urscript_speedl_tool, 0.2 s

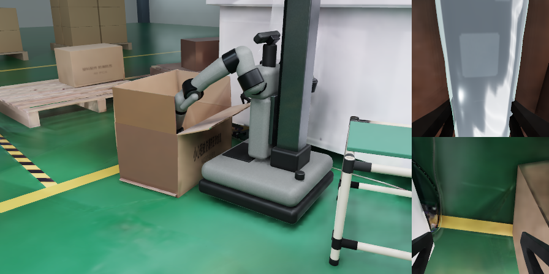R 257 566 2109, -13 97 21, -65 7 -76, 89. L -148 841 1733, 15 99 -4, 85 -15 -51, 51. Camera 894, 0 34 94, 100 0 0

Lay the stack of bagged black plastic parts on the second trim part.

speedl(in_tool([0.000, 0.000, 0.000, 0.00, 0.00, 0.00]), a=5) # right
rq_move(3) # right
speedl(in_tool([0.026, 0.008, -0.130, 0.00, 0.00, 0.00]), a=5) # left
rq_move(137) # left
